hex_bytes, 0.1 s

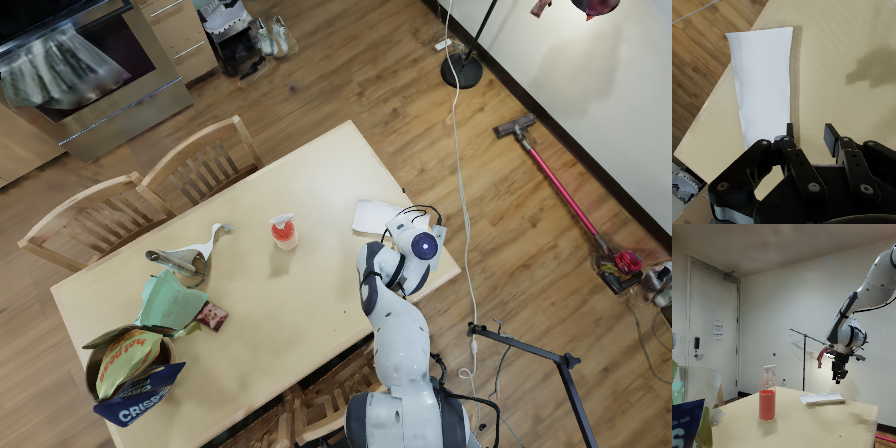R 201 1250 319, -5 96 27, -26 25 -93, 40. Camera 1406, 0 96 29, 100 0 0

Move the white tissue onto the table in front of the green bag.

8007FF8178038017F78CE
